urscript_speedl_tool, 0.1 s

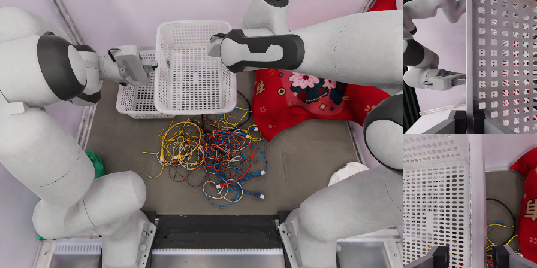R 88 632 638, -26 94 23, 97 25 7, 40. L -175 643 634, 100 -1 1, 1 97 24, 6. Camera 961, -2 87 49, 100 3 0

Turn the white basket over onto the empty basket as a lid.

speedl(in_tool([-0.008, 0.032, -0.076, 0.34, -0.12, 0.76]), a=5) # right
rq_move(130) # right
speedl(in_tool([0.003, 0.004, -0.011, 0.00, 0.00, 0.00]), a=5) # left
rq_move(255) # left
